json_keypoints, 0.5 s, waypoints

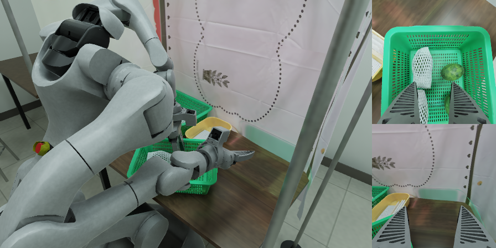R 337 -256 221, 93 0 -37, 0 -100 -1, 119. L 270 -44 107, 6 -17 -98, -85 -52 4, 82. Camera -302 -542 782, 64 52 -56, 63 -77 0
{"right": {"points": [225.8, -256.2, 265.9, 337.4, -186.3, 222.2, 337.1, -325.4, 220.6]}, "left": {"points": [262.9, -22.8, 224.6, 226.1, -70.5, 108.9, 313.1, -16.8, 104.3]}}

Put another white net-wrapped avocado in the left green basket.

{"left": {"points": [308.1, -42.4, 228.1, 275.2, -86.0, 109.6, 363.6, -33.7, 110.3]}}
